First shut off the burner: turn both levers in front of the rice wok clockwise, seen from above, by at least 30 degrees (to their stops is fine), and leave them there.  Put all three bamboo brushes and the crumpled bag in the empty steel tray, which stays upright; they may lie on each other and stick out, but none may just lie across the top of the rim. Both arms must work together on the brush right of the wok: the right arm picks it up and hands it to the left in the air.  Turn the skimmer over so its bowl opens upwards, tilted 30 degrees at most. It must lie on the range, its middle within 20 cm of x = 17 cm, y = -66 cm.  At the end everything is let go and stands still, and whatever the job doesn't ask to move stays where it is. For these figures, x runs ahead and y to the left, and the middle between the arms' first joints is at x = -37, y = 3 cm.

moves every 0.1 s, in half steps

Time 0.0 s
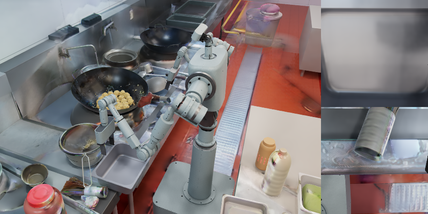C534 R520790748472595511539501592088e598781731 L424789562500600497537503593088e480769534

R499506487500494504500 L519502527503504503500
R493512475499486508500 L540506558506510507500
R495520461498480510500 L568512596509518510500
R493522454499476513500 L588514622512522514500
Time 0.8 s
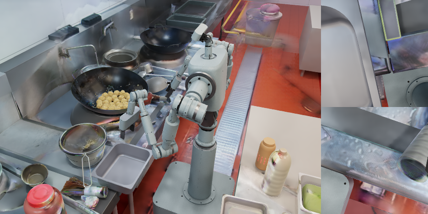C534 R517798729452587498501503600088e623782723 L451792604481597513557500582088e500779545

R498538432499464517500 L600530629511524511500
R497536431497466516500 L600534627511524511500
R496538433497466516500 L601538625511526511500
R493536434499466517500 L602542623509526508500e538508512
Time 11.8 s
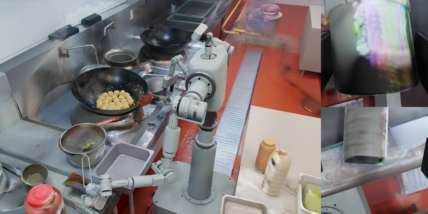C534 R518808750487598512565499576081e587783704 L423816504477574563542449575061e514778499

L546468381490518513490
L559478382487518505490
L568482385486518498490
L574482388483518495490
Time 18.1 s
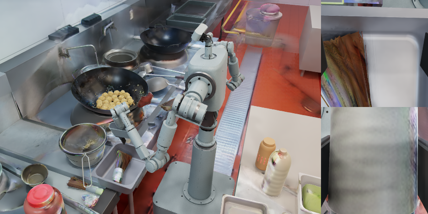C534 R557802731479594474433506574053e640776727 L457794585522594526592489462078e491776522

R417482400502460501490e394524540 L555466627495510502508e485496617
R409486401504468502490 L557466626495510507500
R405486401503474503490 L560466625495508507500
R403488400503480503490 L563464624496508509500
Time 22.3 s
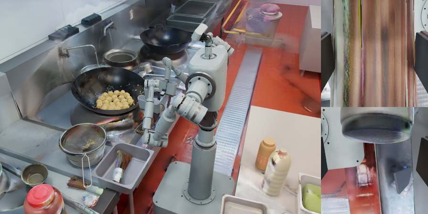C534 R509790680487596475411500546072e574779717 L485795642508599515588500452061e484767559

R530514556516478494500 L445482414498494499490e489514443
R545542578526468489500 L440482410500492500490e493514440
R555556597532462485500 L439486409501492498490
R560562606536458482500 L436486406501492498490
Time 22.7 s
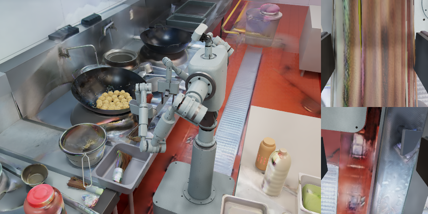C534 R518798697499600493402501521072e577777731 L473791623508599515590499456061e481769545

R564562610536456481500 L434490405503492497490
R566560611537456479500 L432496404504492495490
R566556611540456478500 L433500402504492495490
R566552611541454474500 L433502402503494497490
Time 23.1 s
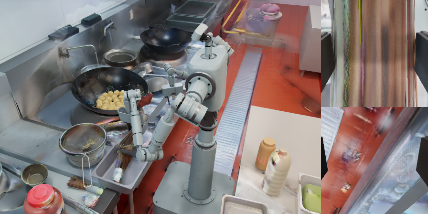C534 R532810720513596523402516489072e584773748 L459790603510598518592498460061e479769527

R568548611543454470492 L433504402505494498490
R571544610544454469492 L433504402505494498490
R570540608546456467492 L437508402505494498490
R569536605546458467495 L441510403507494499490
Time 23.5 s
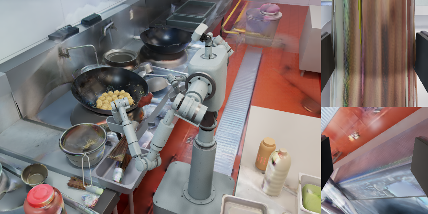C534 R546819742520579558417545468063e590768759 L446791583511597523593498463062e479767510

R564530594544460467500 L447510410506496500490
R562526589544462467500e539502510 L451510416506496500490e522496444
R558520583542466468500e569524486 L464508437504496500490e520500463
R561520576542468468500 L474508454504496500490
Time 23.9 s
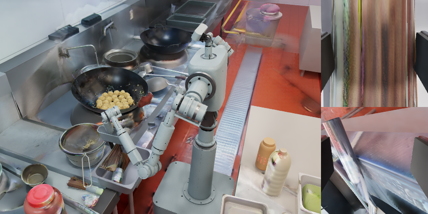C534 R558824761516550585440573468062e600768761 L437793568510595528594500465062e483766499

R563520577545466465500 L487504479
R567520578549466462500e624526459 L497502492
R564518570543470466500e614516461
R559516560539474469500
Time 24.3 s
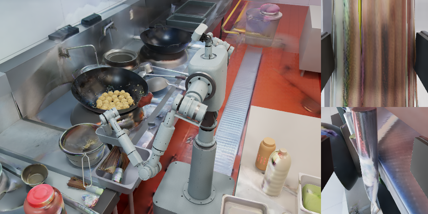C534 R569827777501517599467593484062e621772754 L436793566510595528594500465062e484766497

R542510544529482478500
R527506529517488485500
R512502514507494494500e527500488
R506502502e515502489
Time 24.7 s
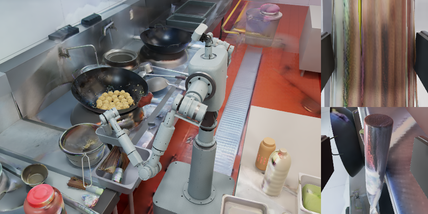C534 R574828782495506600477597493062e629772752 L436793566510595528594500465062e484766497

hold
hold
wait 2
R499502517 L499518502
R498502536 L500534506
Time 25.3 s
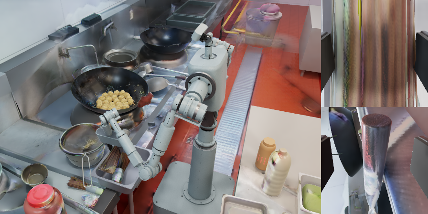C534 R574829784494506600477597492062e630772752 L436795566510595529594501465062e485767496

R498502545501502498500e522496494 L503538503
R497504549502504501500e527500488 L501536503
R504506547 L500530500
R499504548 L503526499
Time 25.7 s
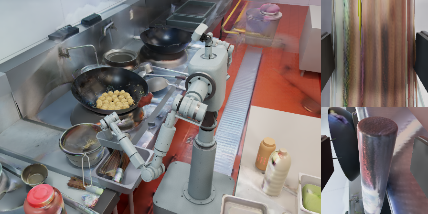C534 R573830794496506600477597494062e633771752 L435802567510595529594500465062e488768496

R498502545500502500500 L503522499
R499502539e523502482 L500522500
R500500522500502500460e524506475 L500512500498500499514
R510502502501504498460 L502504501498500499513
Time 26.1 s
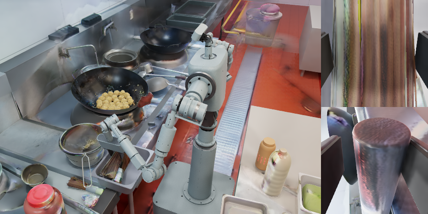C534 R573830800497506600476597494039e636770751 L436806567511595528594500465070e489769496

R501500498500500500460 L500500500500500500509e505506509
R500500500500500500468
R502500501501500498468
R500500500500500500468
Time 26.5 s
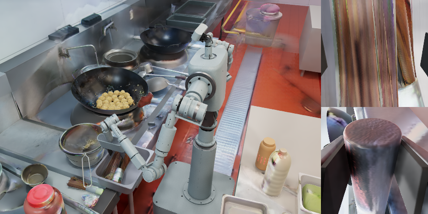C534 R573831800497506600477597494033e636771750 L436806567511595529594500465075e489770497

hold
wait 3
R497484497508496512490 L498480495
R494468493518494525490 L496460490
R491458485524488547490 L492450483
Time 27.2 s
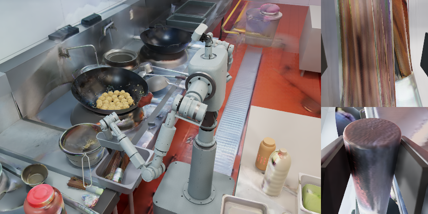C534 R572826799494497600470596501034e636771749 L436801565511595528594500465075e488769497

R486450481527484564490e513516460 L491450481500498500500
R486454477520476565490e523512460 L491458475502492501500
R489464474514472560490 L493466471502490501500
R485468474506466559490 L495484461500484500500
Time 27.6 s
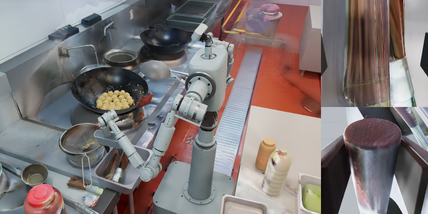C534 R569817794482478596431573503034e640773743 L434792560509595530596500471075e487767495

R482470475499462558490 L493498454501480498500
R485472474495460552490e543486492 L494508428503468499500e550518480
R484474471493456553490e545486486 L493512408503456499500e568524479
R486476472490456550490 L494516402503452499500
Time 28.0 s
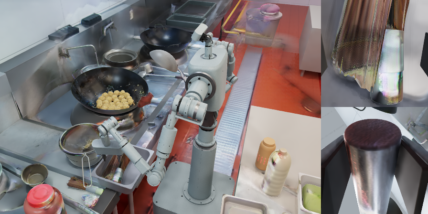C534 R566811788463471588412541477034e647770743 L432794544501595533600500496075e496770490

R484480471486454548490 L491516398504450500500
R484480471481454544490 L489516398506448502500
R482482471479454543490e539478499 L489516398506448502500
R482482471477454538490e542478494 L487520401505448504495
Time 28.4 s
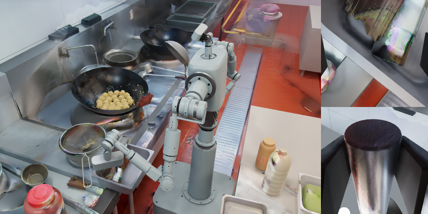C534 R561807782445468577418506443034e653765746 L429796523486593534594501534074e511774488

R486484470474454535490 L483522406506448507495e561526526
R485486470471452533490 L483530417509448508500e562530544
R482488471472452531490 L479536426512450512500
R482488471469452526490e529474508 L478550449518456514500
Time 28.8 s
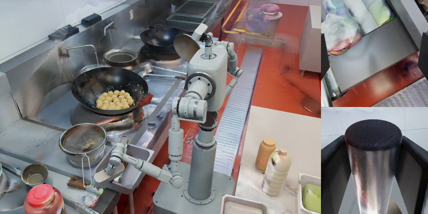C534 R557805775428467561446472421034e657759751 L424803506466588533575504566071e523779495

R480490470466452523490e533472503 L476562468523460516500
R488492471465456520490 L472566488526468515500
R484492471462454519490 L470566500524472515500
R482494471461454514490 L467556510523478512500e515514573
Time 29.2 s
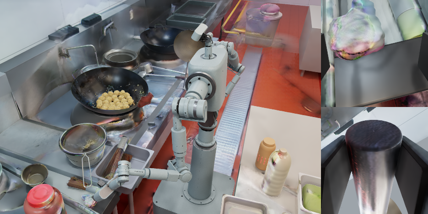C534 R554804769414471542482441422034e661753755 L417816503448577537557499582071e533783509

R482496471463454510490e518470519 L471548518522484509500e500510561
R482498471463456506490e521470513 L471530518517488507500
R485500474460458503490 L478520517512494503500
R485502474457458499490 L485508509506498502500
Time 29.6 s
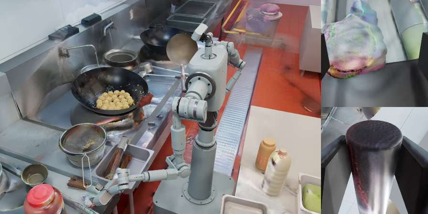C534 R550805762405477520509416446034e663746761 L412822506442570541552493585071e532784516

R484502471460458498490e504470526 L497502503
R484504471459460494490e507472518
R485508474459462489490
R486512477455464488490
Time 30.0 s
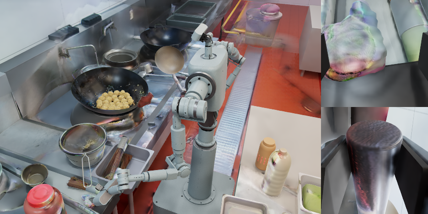C534 R547807756401486498514402486034e663741766 L411822506442570541551493585071e532784517

R486514477458468487490
R487516479460474487490e496498505
R489518485463478491490e499510493
R493518491472486495490
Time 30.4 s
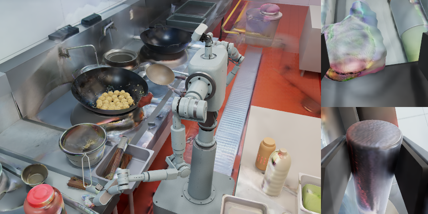C534 R544811751402491483505403523034e661740769 L411822506442570541551493585071e532784517

R494516493480492496490
R494516493486494496490
R494516493483496495490e505520478 Le493500510
R496516494484496496490e510522472 Le493500510
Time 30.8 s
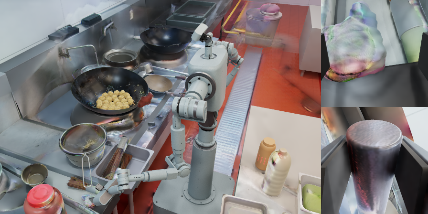C534 R543814750402492480499408539034e660743767 L411822506441570542552493585071e532784518

R497516497487498499490
R497508497492498499490
hold
hold
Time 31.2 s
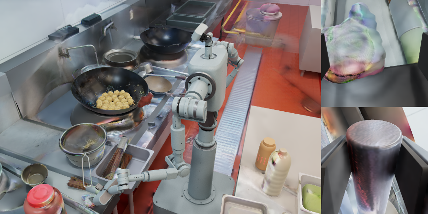C534 R543815750403491479500408540034e660745766 L411821506441569542552492585071e531784518

hold
hold
R502500501498500499538 L496514500511500500491
R500500500498500499538 L492526499520502498491
R500500500502500501529 L483522504516502498495
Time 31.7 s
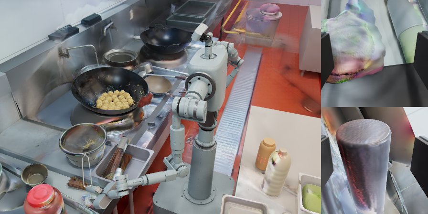C534 R542815750403491479499410543067e660745765 L410825506442566548552485584063e529784516

R500500500502500501508e515510476 L472512510509500499500
Re519512471 L470506515
L470504515
R527502507 L483502508
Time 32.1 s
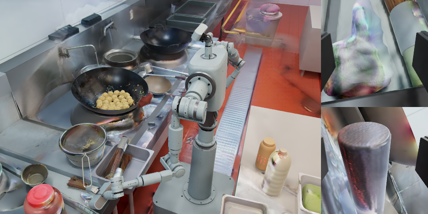C534 R543815749403490479500409542071e662745763 L405827510442565550552482583062e525784516

R554506512 L495500502
R574510516
R580510516
R570510514e530494476
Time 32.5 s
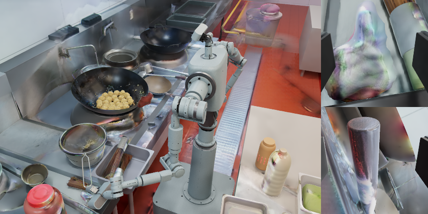C534 R558816753403490479500409542071e665742763 L404827510442565550552482583062e524784516

R557510509e526498474
R531506504
R509504499
hold
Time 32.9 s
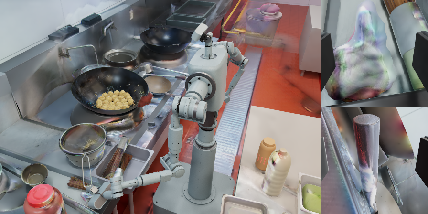C534 R563817754403491479500409542071e668742761 L404827510442565550552482583062e524784516

hold
hold
hold
hold
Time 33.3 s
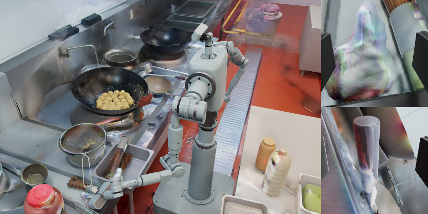C534 R563816754403491479500409542071e668742760 L404827510442565550552482583062e524784516

hold
hold
hold
L491510505496502500500
L480520507490502498500
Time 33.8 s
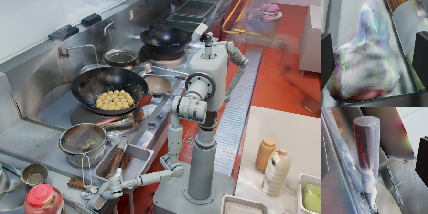C534 R563816754403491479499409542071e668742760 L403828510443566549552484584062e523784516

L474522511488502497500
L470520514486502496500
L468520515487502495500
L468520515487502495500
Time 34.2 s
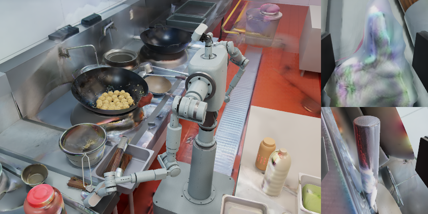C534 R563816754403491479499409542071e668742760 L397833512446573542553490584062e519783518

L472520514488500497500
L477518514490500498500
L490510509496500498493
L497502503500500500493
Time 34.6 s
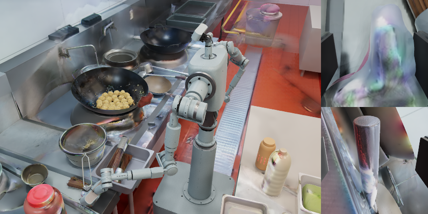C534 R563816754403491479499409542071e668742760 L393835514447575538553494585057e515783519

L500502500500500500486
L502502501500500500486
L500500500500500500486
L500500500500500500486
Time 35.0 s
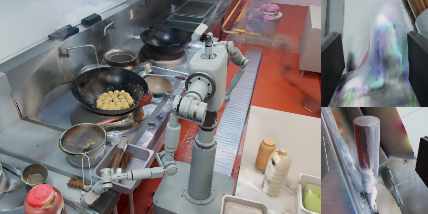C534 R563816754403491479499409542071e668742760 L393836514447575538553494585046e515783519

L500500500500500500493
L499500502500500500493
L500500500500500500493
hold
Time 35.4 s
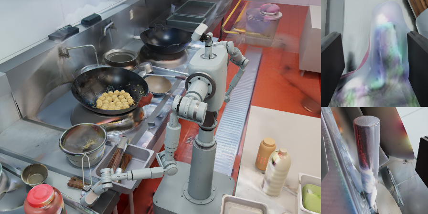C534 R563816754403491479499409542071e668742760 L393836514447575538553494585046e516783519

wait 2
L499484502510500513490
L499470502519500527490
L507460499529500538490
L510450498534502547490
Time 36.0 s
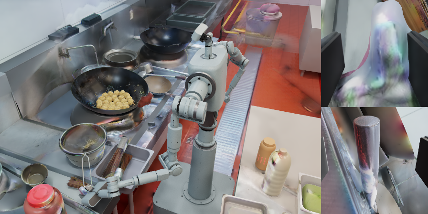C534 R563816754403491479499409542071e668742760 L392827515432553550556494583047e522784519

L517448490535504550490
L521446487534506547490
L533442479534508549490
L543436475535512552490
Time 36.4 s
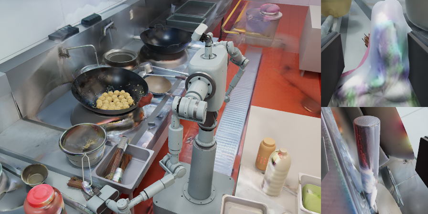C534 R563816754403491479499409542071e668742760 L399816513424511564564495577047e525783514

L565444469525518548490
L584452466517524542490
L602464465501532529490
L609472464484538517490
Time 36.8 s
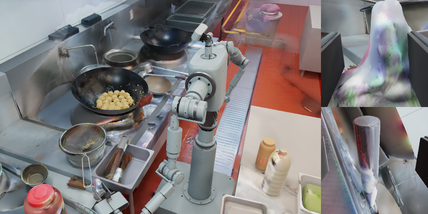C534 R563816754403491479499409542071e668742760 L418806508440487579579509561047e523780501

L601458471464542502490
L589440479451544492490
L576438504445546487490
L563444520442544484490
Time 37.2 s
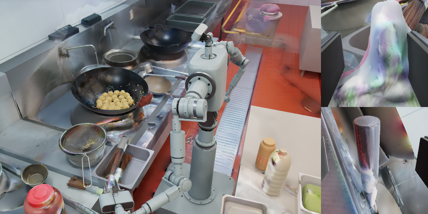C534 R563816754403491479499409542071e668742760 L436794506469520593594519527047e529775485

L557454546442544482490
L554466566442544482490
L554488592446546484490e462482473
L555508610448548484490e442488488
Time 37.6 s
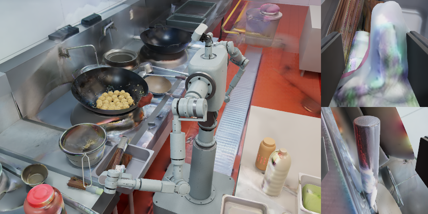C534 R563816754403491479499409542071e668742760 L448789523505559581599508488046e526770476

L550528619459544489490
L550542619468540493490
L553554616477538497490
L551560615484536497490
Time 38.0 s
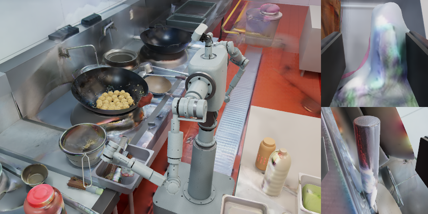C534 R563816754403491479499409542071e668742760 L459800547529574560591497460045e516771479

L551562606489530500490e480530559
L549560599495526502490e491532563
L536544574497518501490
L525530548498514499490
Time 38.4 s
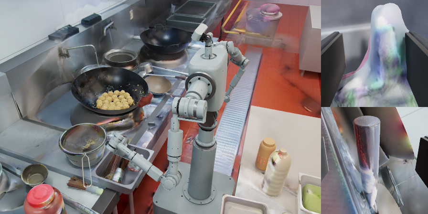C534 R563816754403491479499409542071e668742760 L467811565538577551584495446044e514776489

L511514520500506500490
L504504506
hold
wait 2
L499520502
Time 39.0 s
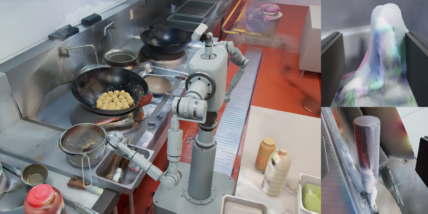C534 R563816754403491479499409542071e668742760 L468812566538577551583496444044e513776490

L500540504
L504546502
L503542499
L503536499
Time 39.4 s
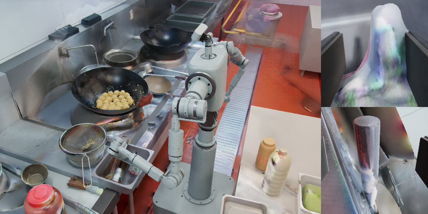C534 R563816754403491479499409542071e668742760 L468821567538577551583496444044e515777490

L502530501
L502518501500502500520
L500504500500502500520
L500500500500500500509
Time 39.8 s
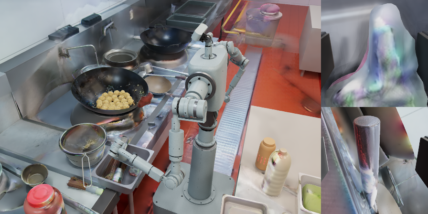C534 R563816754403491479499409542071e668742760 L468824567538577551582496444064e516777491

hold
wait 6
L489480485
L479458472
L469444461499498502500
